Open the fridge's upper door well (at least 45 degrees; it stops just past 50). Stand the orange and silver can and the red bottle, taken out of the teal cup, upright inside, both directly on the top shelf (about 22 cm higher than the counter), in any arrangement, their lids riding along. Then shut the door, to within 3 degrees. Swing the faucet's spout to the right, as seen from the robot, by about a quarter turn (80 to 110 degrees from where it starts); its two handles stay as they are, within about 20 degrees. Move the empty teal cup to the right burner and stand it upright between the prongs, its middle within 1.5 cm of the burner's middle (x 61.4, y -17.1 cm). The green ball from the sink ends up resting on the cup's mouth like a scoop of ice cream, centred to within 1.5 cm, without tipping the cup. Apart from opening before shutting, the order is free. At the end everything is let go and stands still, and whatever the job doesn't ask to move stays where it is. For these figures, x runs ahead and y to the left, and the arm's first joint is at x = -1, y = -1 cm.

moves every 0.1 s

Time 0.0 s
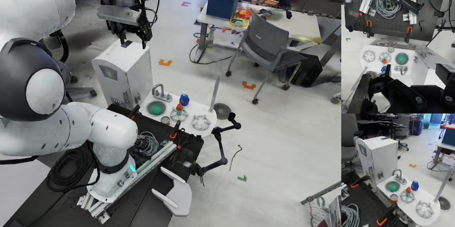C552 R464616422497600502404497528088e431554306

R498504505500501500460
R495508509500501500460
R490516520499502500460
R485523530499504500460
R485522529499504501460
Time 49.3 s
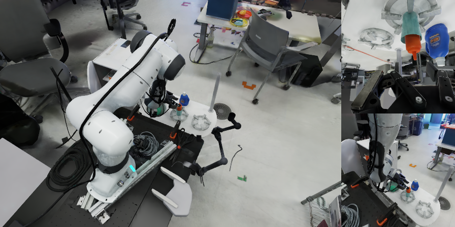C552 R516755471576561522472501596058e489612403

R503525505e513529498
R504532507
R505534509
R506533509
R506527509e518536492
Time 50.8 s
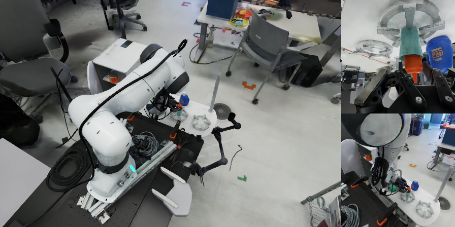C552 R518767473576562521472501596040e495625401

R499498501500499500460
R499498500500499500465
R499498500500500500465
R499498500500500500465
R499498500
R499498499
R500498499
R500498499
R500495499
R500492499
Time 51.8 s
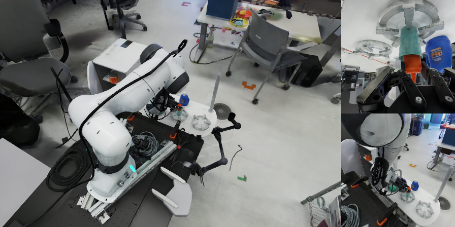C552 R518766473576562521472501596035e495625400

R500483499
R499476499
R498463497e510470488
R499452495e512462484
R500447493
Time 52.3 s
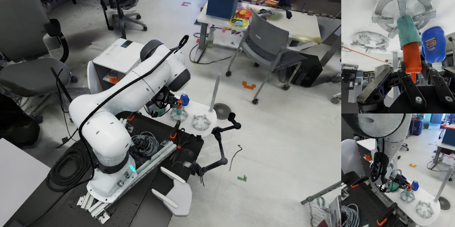C552 R517758476576561523471499596035e496619399

R502446490
R502455487
R500464486
R499478486
R499488487e504488492
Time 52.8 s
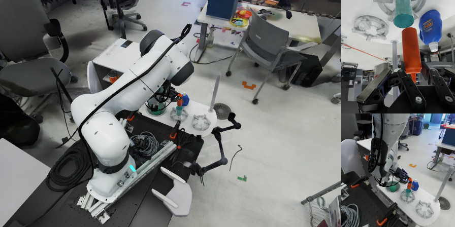C552 R518744476576561524470499596035e498609395

R500494488
R501497489
R501498491
R501497492
R501497494
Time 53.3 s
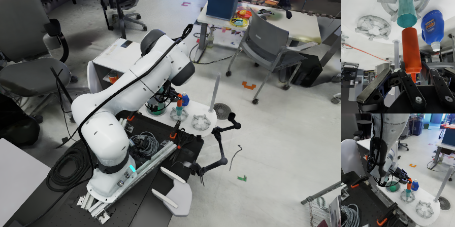C552 R518744474576562522471500596035e498608394

R500498496
R500498498
hold
hold
hold
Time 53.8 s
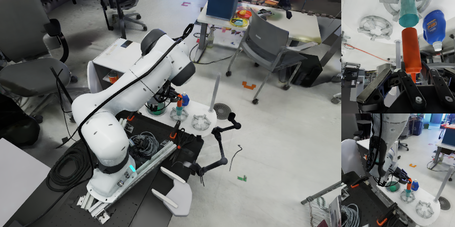C552 R518743473576562521472501596035e499607393

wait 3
R499495500500499500490
R498489500
R491477500500494500490
R485467500500491500490
R474457500500485500490
R466451500501479501490
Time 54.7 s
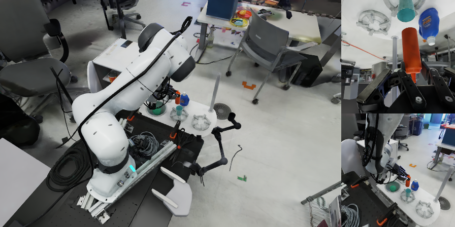C552 R513734473574562527465502594035e497599391

R459448500501474501490
R456447499501471501490
R454448497501470500490
R453449497501470500490
R453457497501473500490
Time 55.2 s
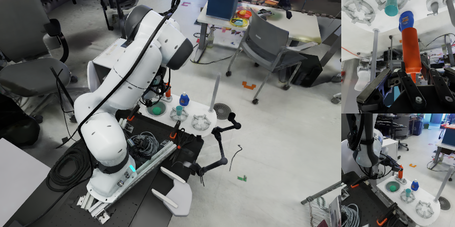C552 R496717474561562549437501578035e492582383

R453464497501476500490
R459472498501480500490
R457481499501482501490
R455487500501484501490
R452491501502485501490
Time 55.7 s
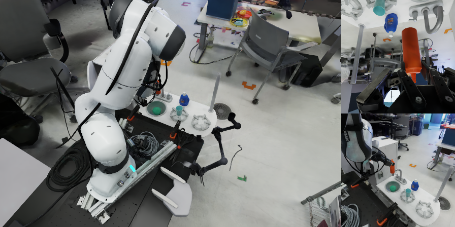C552 R480709472550562560422502563035e485572378

R449494501502486501490
R448495502502486501490
R447496504502487501490
R460495506503490501490
R460494506503490500490
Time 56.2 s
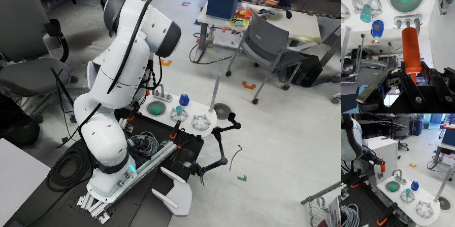C552 R462710469541564565415502552035e482571380

R458495506504490500490
R452495506504489500490
R460495507504491500490
R458496507504491500490
R456497507504490501490
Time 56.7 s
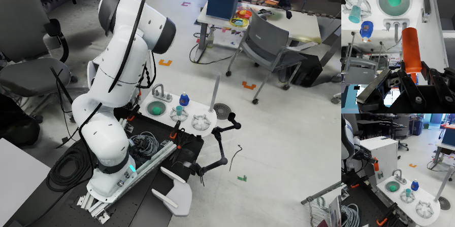C552 R449709468535563569410503543035e478571382

R450498506503490501490
R458499507503491502490
R456500507503491502490
R454501506503491502490
R448502506503490502490
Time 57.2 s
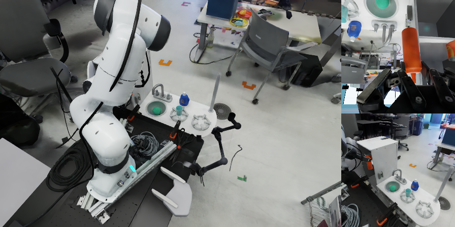C552 R434709467528563573406503534035e474571386

R455501507503492502490
R453502511503490502490
R452502514502488502490
R455502517503488502490
R456502530503484502490
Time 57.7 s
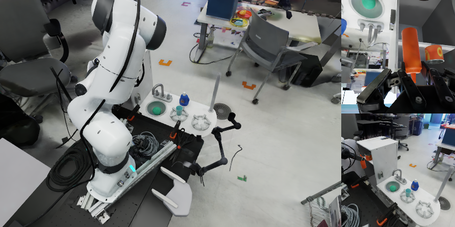C552 R420709466519562576403503522035e472573390

R457502541504480503490
R467504538503484503490
R476508544502484503490
R481510548502483503490e507525518
R483509544502485503490e504522517
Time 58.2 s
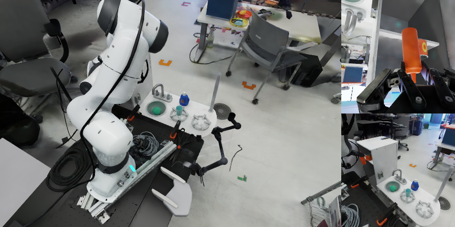C552 R412709478505559581400503504035e473578393

R489510547502490503490
R491511546501494502490
R490511537501496502490
R494512534500502503490
R498514530500506503490
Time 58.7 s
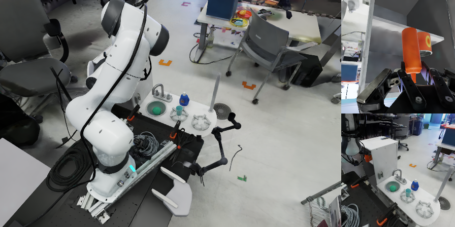C552 R413710489503557582400502502035e474582397

R502514528500509502490
R504514526500511502490
R504513523500510501490e487515516
R503513520500509501490e487513514
R503511519500508501490
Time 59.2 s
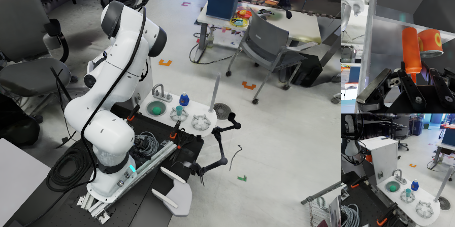C552 R416712494512558581401502514035e472586400

R501509517500506501490
R501509516501505502490
R501510516501505502490
R501511515500504502490
R499511514500503502490
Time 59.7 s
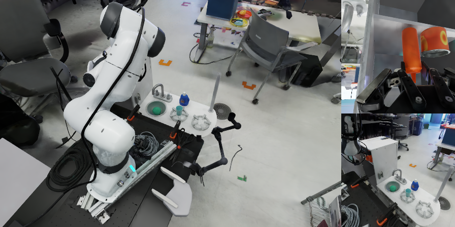C552 R417713497516558580402502519035e471587402

R498510513
R497509511
R497509510
R497508509
R497507509
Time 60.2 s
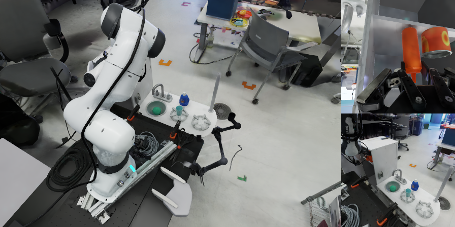C552 R417714498517558580402502520035e471588402

R497506508
R497505506
R498503503
hold
hold
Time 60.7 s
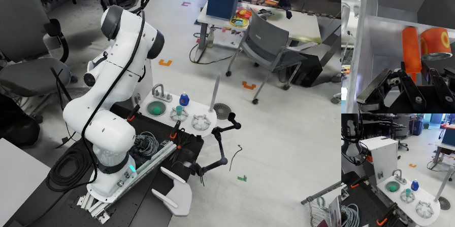C552 R416716500517558580402501520035e470590404

R501498499
R501498499
R501498499
R501498499
R501498499
R501498499
R501498499
R501498499
R501498499
R501498499
R501498499
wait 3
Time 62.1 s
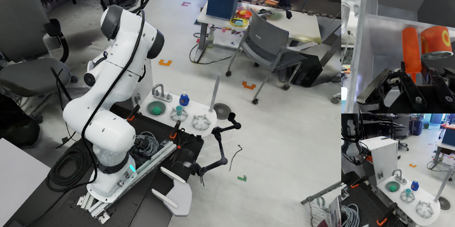C552 R417716500517558580402501520035e470590404

R500500498
hold
hold
hold
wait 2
R499500500501500500514
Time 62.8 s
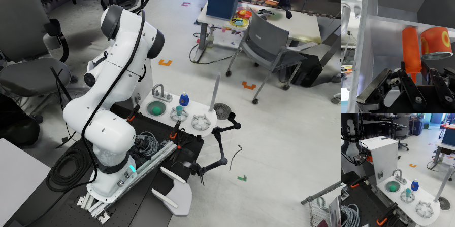C552 R417716499517558580402501520035e470590404

R499500500501500500512
R499500500500500500512
R500500501500500500506
hold
hold
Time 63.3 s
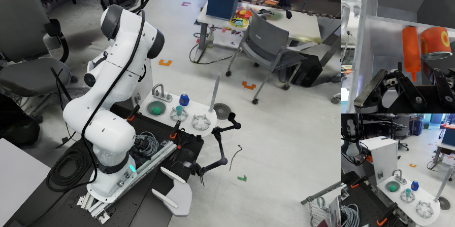C552 R417716499516558580402500520047e470590404

hold
hold
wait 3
R498500497500499500500
R496499493500497500500
R493498482500493500500
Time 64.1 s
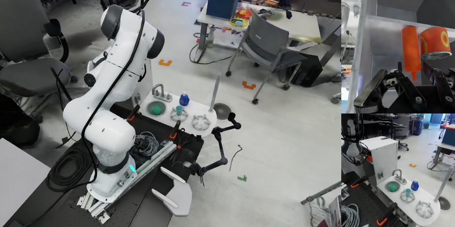C552 R416716499515557580402500518047e470589403

R491497472499490500500
R491495460497488500500
R492492452495488500500
R494490455495490500500e497468478
R496488453493492500500e493465476
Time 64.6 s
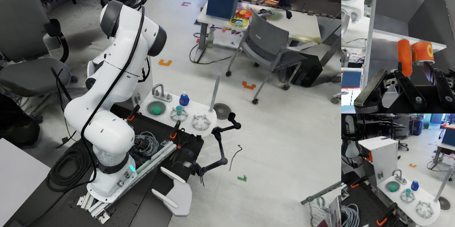C552 R413716486504562578400501505047e472584399

R497486452492493500500
R497485449491494499500
R500487462494497499500
R501488460493498499500
R501489458492498499500
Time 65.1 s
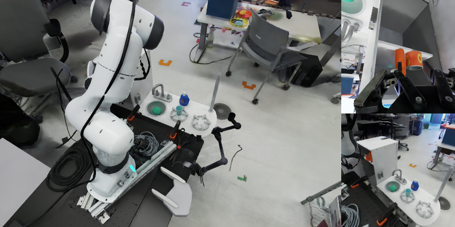C552 R412714471498569572400501496047e469574392

R500490452490498499500
R501490462492499499500
R501489461492498498500
R501488458491498498500
R500488453490497498500
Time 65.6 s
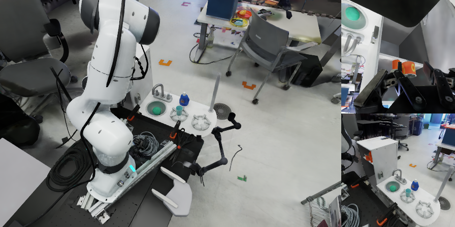C552 R411712455494577563400499492047e466567385

R502489463492498497500
R500488463493497497460
R496487461493497497460
R493487460493497497460
R485484462496498497467
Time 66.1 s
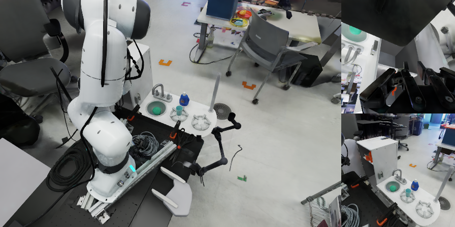C552 R409710440492583554401499488018e460560377

R477482466500500497477
R476482474502501498487
R469482481505502499500
R464482488507504499500
R457481492509504499500
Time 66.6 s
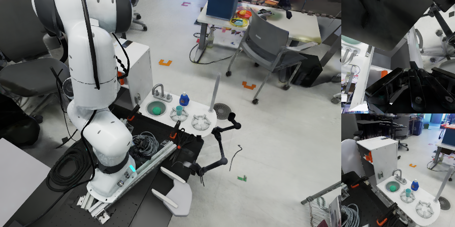C552 R399705430492583555401499488000e450554369

R465484496509504499500
R464484499510504499500
R463483502510505500500
R461484503510505500500
R460483510509504500500
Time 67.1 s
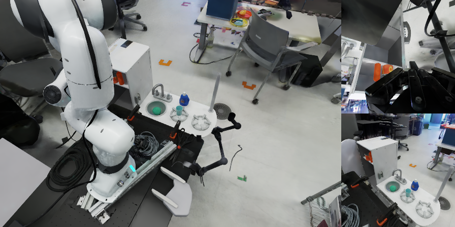C552 R386701429495577563400501491000e442553366

R459482519508504501500
R467484529506503501500
R476488533503502501500
R486494533
R493498530
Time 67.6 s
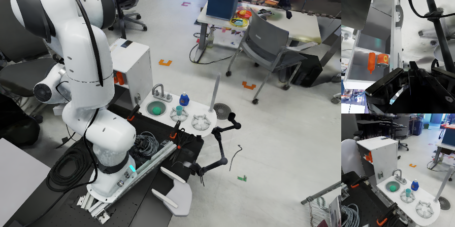C552 R379696437496572569400500494000e441554368

R494500525
R494501520
R493501517
R494500516
R493500514
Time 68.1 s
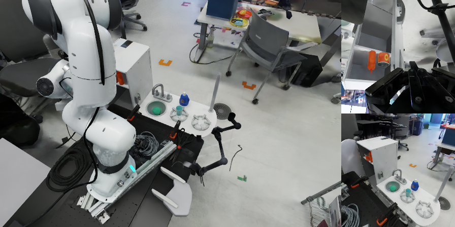C552 R379696443496573568400500495000e444555372

R494500514
R494500514
R494500514
R494500512
R493500510
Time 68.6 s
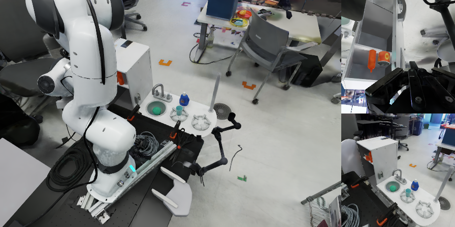C552 R380695445497573568400500495000e445556374

R493501508
R493500507
R493500507
R493500507
R494501506
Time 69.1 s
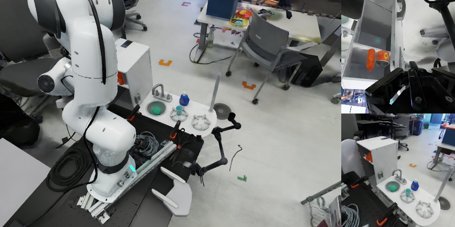C552 R379695446496573568400500494000e446557375

R496501504
R497502502
hold
hold
hold
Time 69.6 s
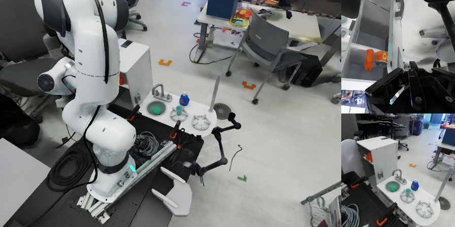C552 R378696447496574568400500494000e447558377

hold
R501498500
R501498500
R501498500
R501498500
R501498500
R501498500
R501498500
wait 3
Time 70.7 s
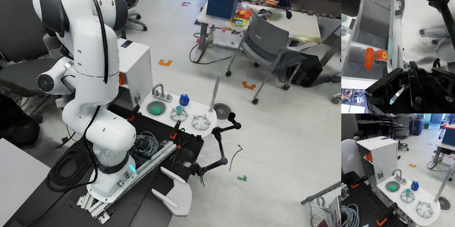C552 R378695448496573568400501494000e447558377

R501501498
R501501498
R501501498
R503501498
R506501499
R515501501498501500500
R524501503497502501500
R535500506495503501500
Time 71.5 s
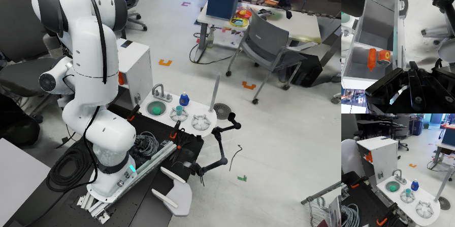C552 R382696448498574568400501495000e447557375

R545500509493504501500
R540500508493503500500
R543500511492503500500
R543500513491504499500
R543500514490504500500
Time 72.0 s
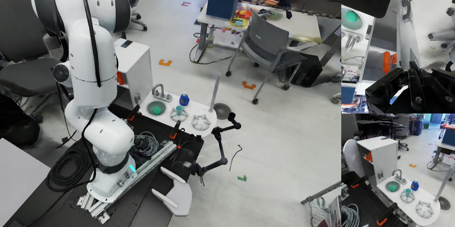C552 R397696452502579561400501502000e450555372

R542499520490505500500
R541498524489505501500
R538499526489505501500
R536499529489504502500
R535501532489504503500
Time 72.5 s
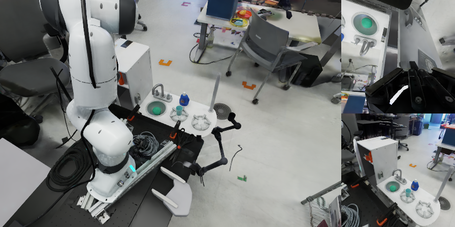C552 R413695460508585551401503511000e454556371

R530503530490503503500
R528505533490503504500
R526507534489503505500
R522508533490502505500
R519509531491502504500
